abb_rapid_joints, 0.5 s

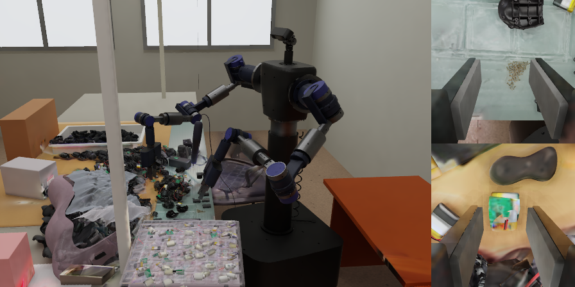R joints 155 -84 -110 -38 23 100 -116, 623 -174 33, 0 1 -100, 66 76 0, 29. L joints 36 53 -15 -115 -38 86 -74, 483 229 98, 40 -11 -91, -27 -96 0, 34. Camera 940 1675 892, -32 -88 -34, -94 34 0
T_ROB_R: MoveAbsJ [155.0,-84.1,-109.7,-38.4,22.8,100.2,-115.8], vmax, fine, tool0;
T_ROB_R: g_MoveTo 29.0;
T_ROB_L: MoveAbsJ [35.8,53.4,-14.9,-115.3,-37.8,85.9,-74.2], vmax, fine, tool0;
T_ROB_L: g_MoveTo 34.0;

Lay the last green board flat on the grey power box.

T_ROB_R: MoveAbsJ [154.2,-84.7,-107.9,-37.6,20.7,99.2,-116.8], vmax, fine, tool0;
T_ROB_R: g_MoveTo 29.1;
T_ROB_L: MoveAbsJ [35.9,53.6,-14.8,-115.4,-37.5,85.8,-74.5], vmax, fine, tool0;
T_ROB_L: g_MoveTo 33.7;
